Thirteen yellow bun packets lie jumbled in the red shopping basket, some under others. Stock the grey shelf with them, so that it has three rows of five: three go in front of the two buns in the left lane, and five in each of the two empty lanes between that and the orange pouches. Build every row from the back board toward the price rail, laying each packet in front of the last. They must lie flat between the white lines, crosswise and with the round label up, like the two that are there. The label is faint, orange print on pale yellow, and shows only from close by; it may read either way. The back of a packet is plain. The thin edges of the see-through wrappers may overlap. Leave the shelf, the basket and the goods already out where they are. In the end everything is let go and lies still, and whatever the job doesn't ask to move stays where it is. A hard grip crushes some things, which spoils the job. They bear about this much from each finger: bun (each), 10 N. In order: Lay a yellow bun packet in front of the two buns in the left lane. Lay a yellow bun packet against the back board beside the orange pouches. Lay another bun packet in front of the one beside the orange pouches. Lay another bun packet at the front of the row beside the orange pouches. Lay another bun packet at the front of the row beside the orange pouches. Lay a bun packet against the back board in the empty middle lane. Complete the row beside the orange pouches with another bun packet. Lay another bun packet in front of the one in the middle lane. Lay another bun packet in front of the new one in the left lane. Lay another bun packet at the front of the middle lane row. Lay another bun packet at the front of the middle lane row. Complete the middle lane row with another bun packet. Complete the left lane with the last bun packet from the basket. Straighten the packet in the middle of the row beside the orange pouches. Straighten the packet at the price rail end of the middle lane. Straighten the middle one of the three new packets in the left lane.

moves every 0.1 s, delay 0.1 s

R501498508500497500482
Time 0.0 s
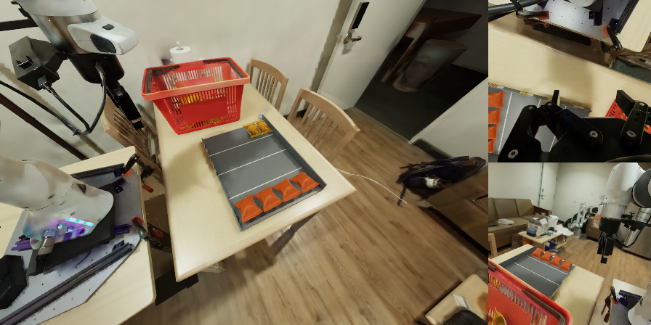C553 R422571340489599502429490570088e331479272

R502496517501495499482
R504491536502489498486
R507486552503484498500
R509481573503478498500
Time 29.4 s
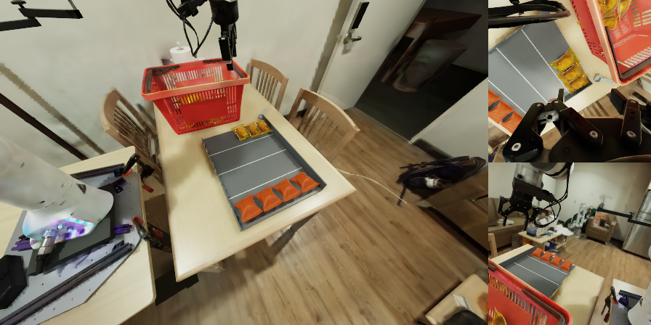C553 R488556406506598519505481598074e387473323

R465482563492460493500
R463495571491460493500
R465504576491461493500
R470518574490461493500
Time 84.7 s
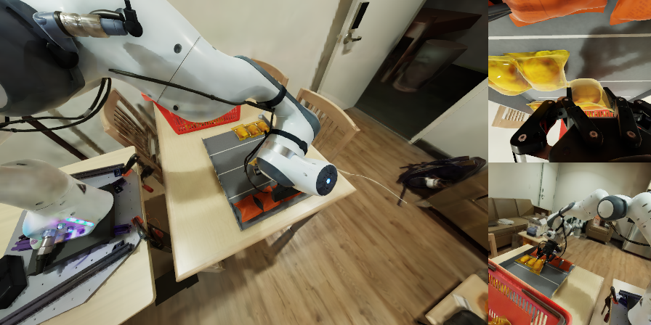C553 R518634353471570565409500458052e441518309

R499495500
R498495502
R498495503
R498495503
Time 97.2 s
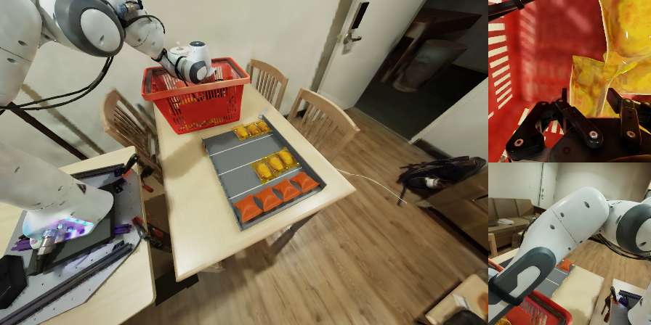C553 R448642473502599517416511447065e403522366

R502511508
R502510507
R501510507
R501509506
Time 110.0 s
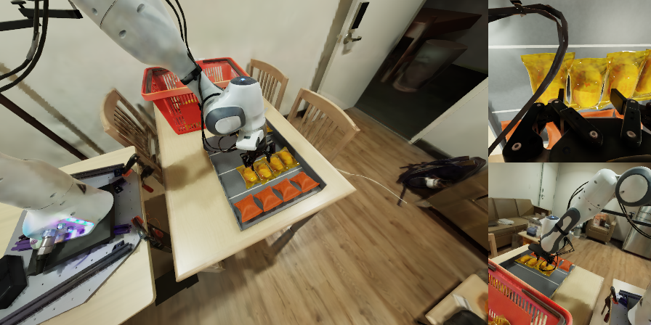C553 R518634347520598493588485545074e419496332

R477448494
R464454487
R455464483
R462479485
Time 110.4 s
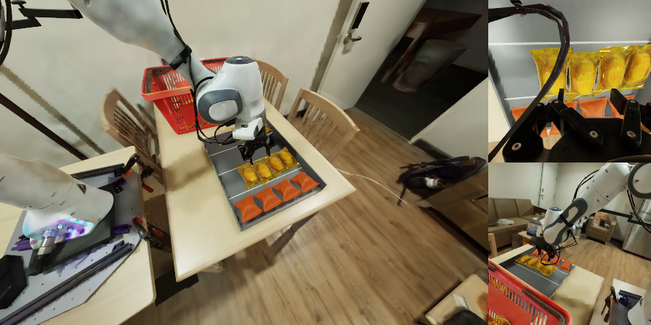C553 R515622346520598494588485544074e412488329

R472490490
R484496495
R492498498
R497499499
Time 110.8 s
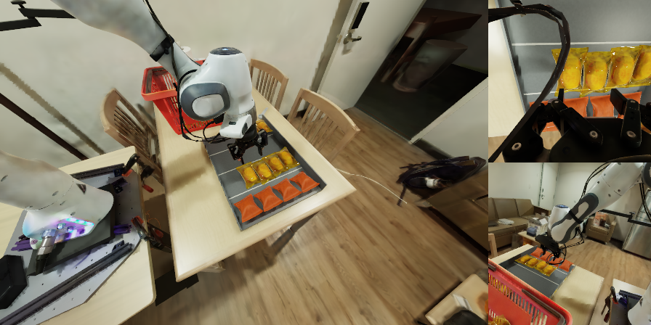C553 R507618343518598494589486544074e406482326

hold
hold
hold
hold
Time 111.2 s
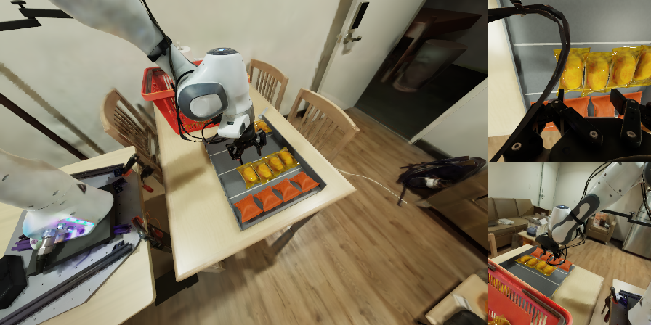C553 R506618343519598494589485544074e405482326

hold
hold
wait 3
R497495504499496501506
R494490508499493501506
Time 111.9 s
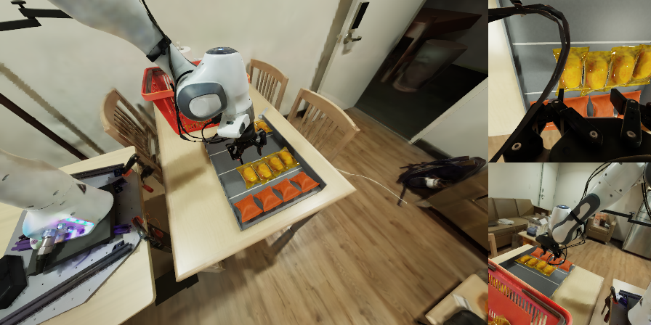C553 R507618343520598494588485544074e405482326

R487479516498486502500
R480469523497480504500
R472456530495472506500
R466447536495467507500
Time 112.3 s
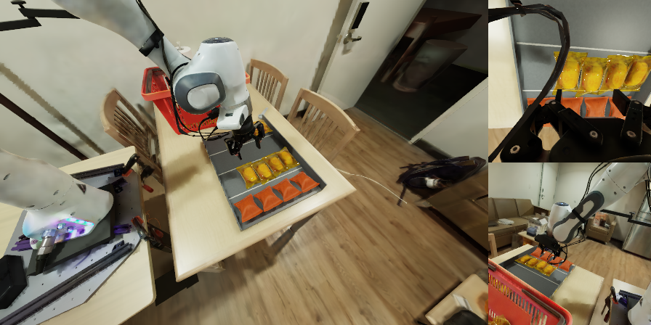C553 R505612348521598493582486556080e401479324

R462440539495463508500
R460437541495461508500
R460437541495459508500
R462437541494459507500
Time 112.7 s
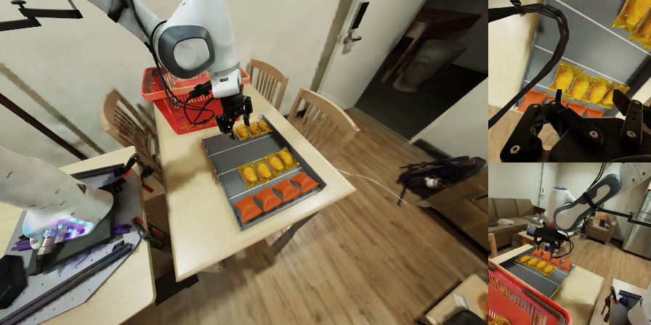C553 R495596360517598495559494581080e392473317

R464437541494458507500
R466438542494458507500
R467438543495458507500
R468439543495458506500
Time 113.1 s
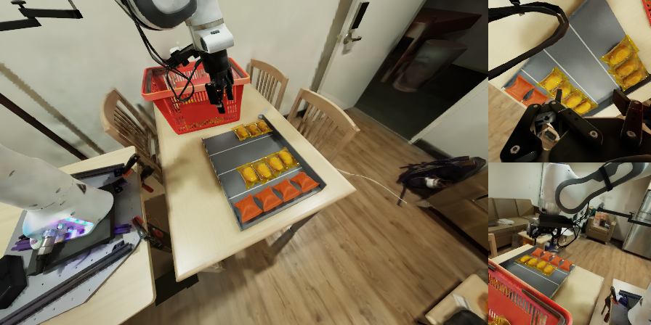C553 R485580371514599496527500596080e384470311

R468441545496458506500
R467444547496458507500
R465451552497459507500
R463458557497459508500
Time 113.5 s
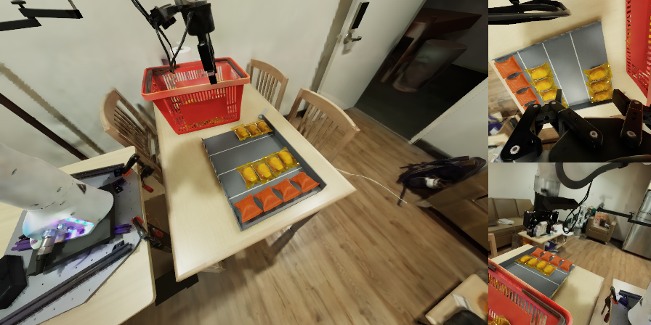C553 R474560385511599496481506598080e379468308

R461469562498458508500
R460478566498458508500
R460489571498458508500
R460498575498458509500
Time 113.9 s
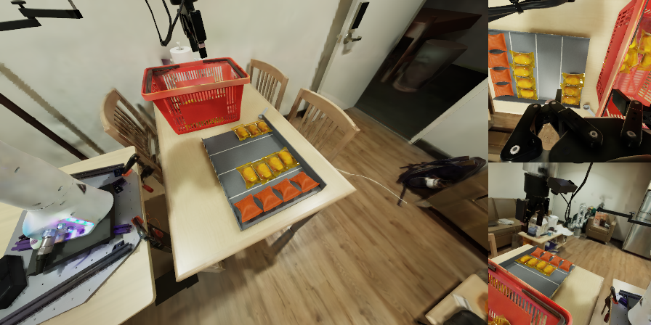C553 R462549400509600498444506583080e377468310

R459503579498458509500
R459506580498457508500
R459506581499457508500
R458505581500457508500
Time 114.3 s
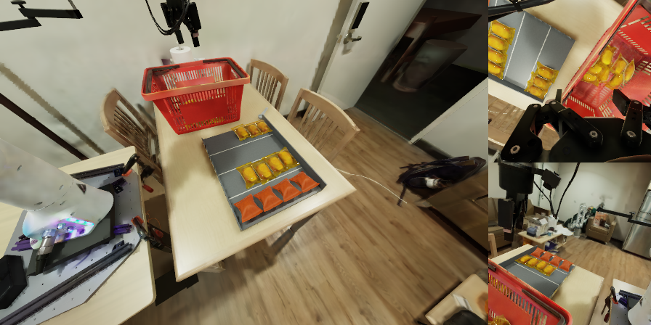C553 R449548420505600499416505554080e379471319

R459508578500458508500
R460512575500458508500
R463523567500458508500
R466532560501457509500
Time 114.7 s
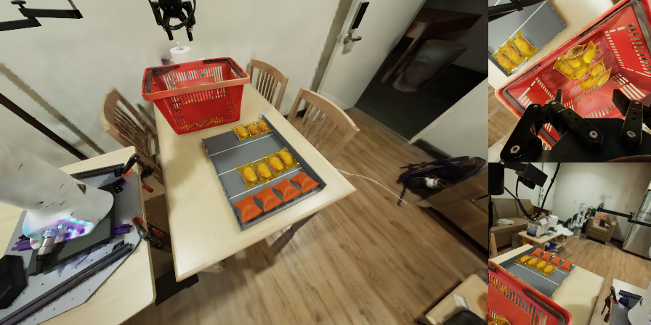C553 R436550439503600500401502516080e381475330

R471546548501457509500
R474555539502457509500
R478567530504458508500
R480575524505458508500
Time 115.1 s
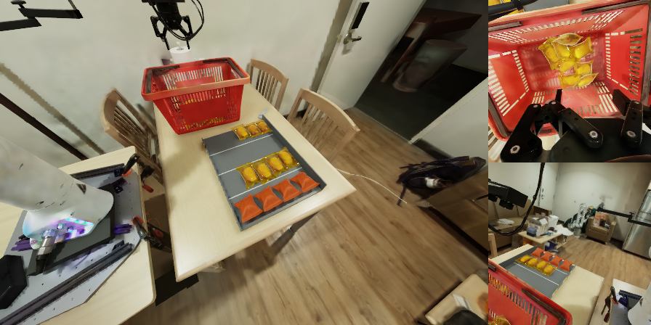C553 R427562450498600499403498474080e384480339

R481581516506458508500
R481584511506458508500
R481582509506460508500
R480580509507461508500
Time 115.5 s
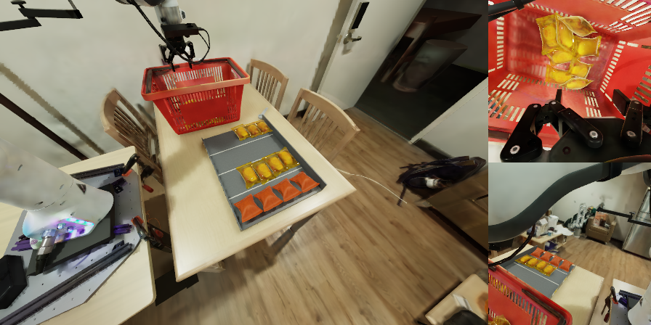C553 R422585454495600500422496438080e386484345

R481570509507465507500
R483561509506469507500
R488539509505480506500
R493521509504488505500
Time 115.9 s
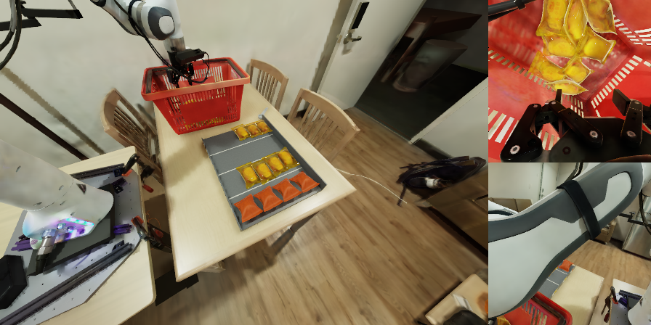C553 R417605454491600501447496415080e390489349

R496508509503494504500
R497503508503496504500
R497502508503497504500
R497502507503498504500
